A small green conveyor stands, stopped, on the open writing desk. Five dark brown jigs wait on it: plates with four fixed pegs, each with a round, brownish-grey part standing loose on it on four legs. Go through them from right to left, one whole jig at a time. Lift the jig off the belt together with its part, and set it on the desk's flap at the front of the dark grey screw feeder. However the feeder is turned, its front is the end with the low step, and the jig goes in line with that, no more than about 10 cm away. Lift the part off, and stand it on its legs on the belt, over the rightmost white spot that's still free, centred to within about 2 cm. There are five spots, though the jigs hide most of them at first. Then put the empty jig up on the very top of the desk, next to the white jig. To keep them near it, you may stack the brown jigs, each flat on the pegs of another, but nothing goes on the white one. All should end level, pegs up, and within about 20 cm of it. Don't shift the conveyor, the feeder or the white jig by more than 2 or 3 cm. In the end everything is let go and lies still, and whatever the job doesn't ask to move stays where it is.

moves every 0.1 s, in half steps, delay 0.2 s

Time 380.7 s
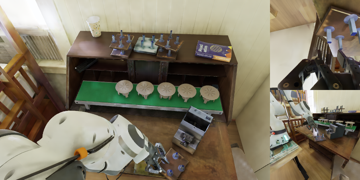C551 R525717307562572469545500589040e450576264

R501524524504496508500
R501522524504496508500
R501520524504496508500
R501520524504496508500
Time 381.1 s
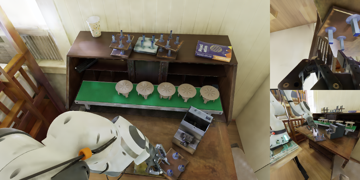C551 R525718306562572468545500589040e451576264

R501520524504496508500
R502516520502498507500
R502512514
R501506508
